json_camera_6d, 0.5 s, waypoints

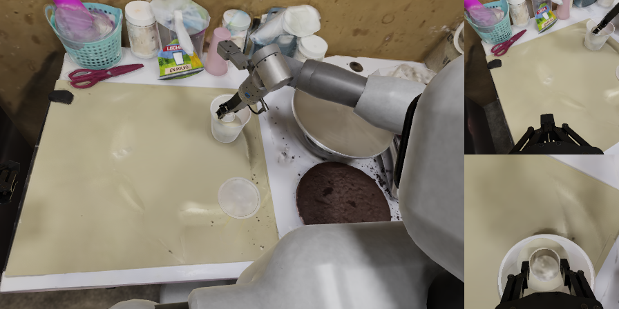R -10 -117 830, -35 21 91, 82 -39 41, 42. L -328 19 452, 14 -35 93, 94 34 -1, 0. Camera 725, 18 -51 -84
{"right": {"position": [-0.010, -0.117, 0.830], "rotation": [-0.443, -0.896, 0.033, 0.824, -0.393, 0.408], "gripper": 0.042}, "left": {"position": [-0.328, 0.019, 0.452], "rotation": [0.306, -0.873, -0.379, 0.942, 0.336, -0.012], "gripper": 0.000}}

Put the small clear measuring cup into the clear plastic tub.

{"right": {"position": [-0.012, -0.111, 0.837], "rotation": [-0.443, -0.896, 0.037, 0.824, -0.391, 0.410], "gripper": 0.040}, "left": {"position": [-0.328, 0.019, 0.452], "rotation": [0.307, -0.874, -0.378, 0.942, 0.336, -0.012], "gripper": 0.000}}
